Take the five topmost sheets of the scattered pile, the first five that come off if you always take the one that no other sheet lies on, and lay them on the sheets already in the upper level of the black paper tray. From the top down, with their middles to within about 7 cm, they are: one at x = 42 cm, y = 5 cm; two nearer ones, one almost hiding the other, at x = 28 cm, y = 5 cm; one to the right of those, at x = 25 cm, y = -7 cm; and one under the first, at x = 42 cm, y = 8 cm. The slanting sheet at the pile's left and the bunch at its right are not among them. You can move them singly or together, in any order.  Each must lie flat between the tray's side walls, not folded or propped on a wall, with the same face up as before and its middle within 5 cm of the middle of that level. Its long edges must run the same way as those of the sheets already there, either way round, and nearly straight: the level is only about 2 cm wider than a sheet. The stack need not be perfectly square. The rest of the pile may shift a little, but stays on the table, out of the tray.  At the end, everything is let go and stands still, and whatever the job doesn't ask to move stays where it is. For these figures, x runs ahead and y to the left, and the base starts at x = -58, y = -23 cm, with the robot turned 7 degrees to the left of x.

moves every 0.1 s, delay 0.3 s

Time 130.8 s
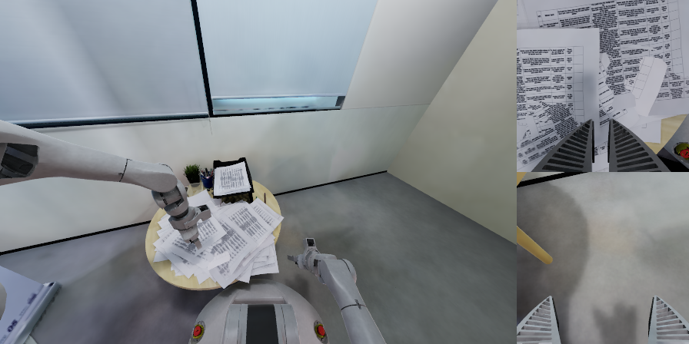C536 R561716345499587549600502499119e550609229 L434671337502600502566500425019e399518299 E500536

L501515505
L500515505
L500515505500499500500
L501510503
L501511500
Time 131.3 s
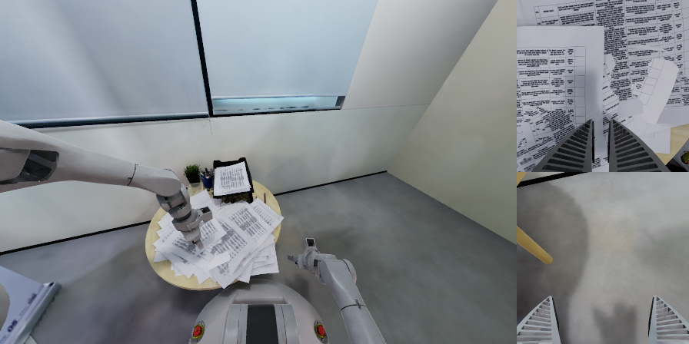C536 R561716345499587549600502499119e550609229 L434677339502600502567500425019e402522302 E500536

L501514500
L500514500
L500511500
L500509501
L500505501500500500495
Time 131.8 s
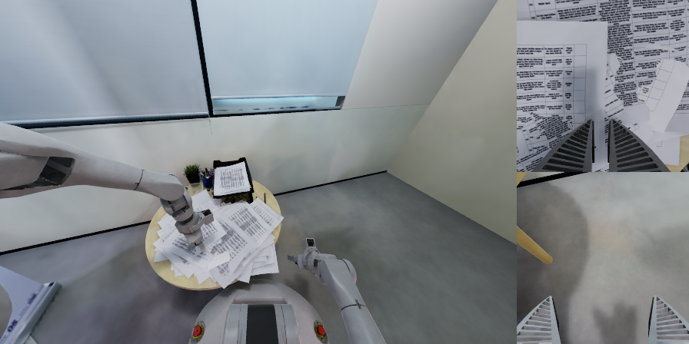C536 R561716345499587549600502499119e550609229 L434683340503600502567500426019e404526304 E500536

L500502500500500500495
L500501500500500500495
L500501500500500500495
L500501500500500500495
L500501500500500500495
